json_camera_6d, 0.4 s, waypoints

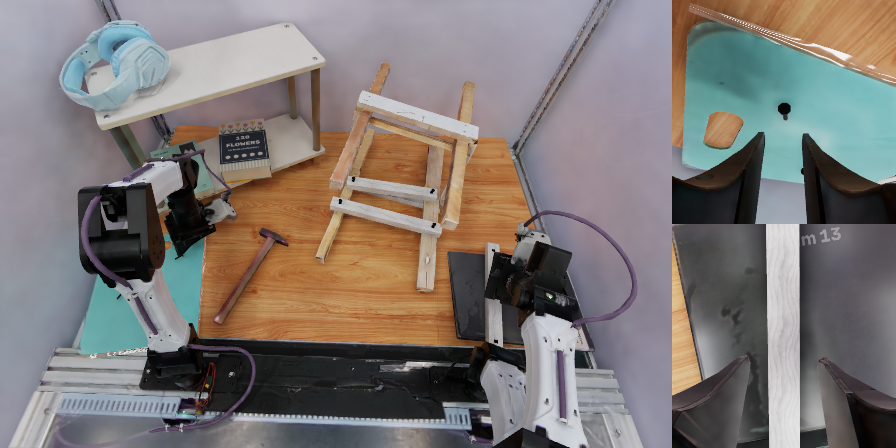R 377 145 828, 18 -10 98, 97 19 -16, 53. L -387 56 920, -12 62 78, 53 70 -48, 23. Camera 846, 3 -57 -82
{"right": {"position": [0.377, 0.145, 0.828], "rotation": [0.175, -0.976, -0.128, 0.968, 0.194, -0.160], "gripper": 0.053}, "left": {"position": [-0.387, 0.056, 0.920], "rotation": [0.841, -0.354, 0.408, 0.527, 0.703, -0.477], "gripper": 0.023}}

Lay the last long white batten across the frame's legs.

{"right": {"position": [0.381, 0.141, 0.828], "rotation": [0.175, -0.974, -0.142, 0.964, 0.199, -0.177], "gripper": 0.053}, "left": {"position": [-0.387, 0.058, 0.921], "rotation": [0.841, -0.348, 0.415, 0.525, 0.708, -0.471], "gripper": 0.023}}
